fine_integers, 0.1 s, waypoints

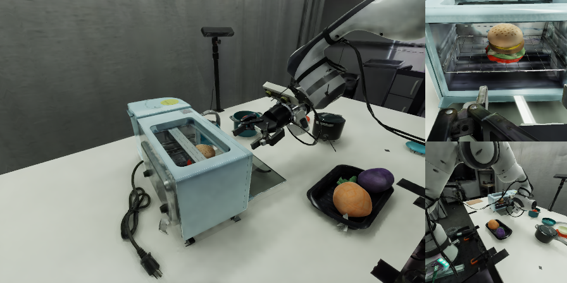R 664 180 134, 12 95 -30, 99 -12 1, 83. Camera 272 563 457, 70 -49 -52, -59 -81 -3
66388,17983,13350,-15248,-13603,-11324,8336

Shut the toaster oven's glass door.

65201,17485,14046,-15181,-13585,-11212,8314
